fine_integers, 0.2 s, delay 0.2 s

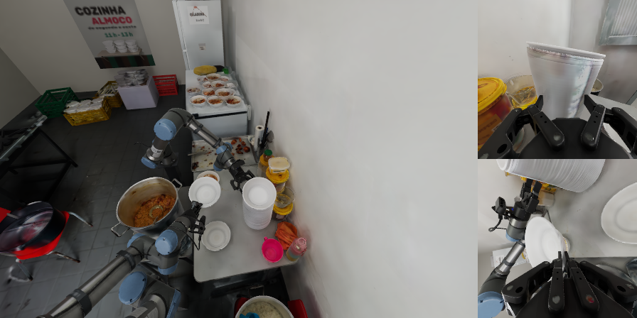R 303 -175 281, 35 75 -56, -25 -50 -83, 8. L 589 -111 262, 43 -85 -32, -89 -45 1, 87. Camera 430 -664 1149, 11 67 -73, 99 -17 0
30346,-17502,28076,-21168,4872,-2358,766,58872,-11141,26165,18316,-11218,13113,8724

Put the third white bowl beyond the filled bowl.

31035,-11902,14076,-22519,7283,-2617,777,58871,-11144,26180,18308,-11222,13111,8711
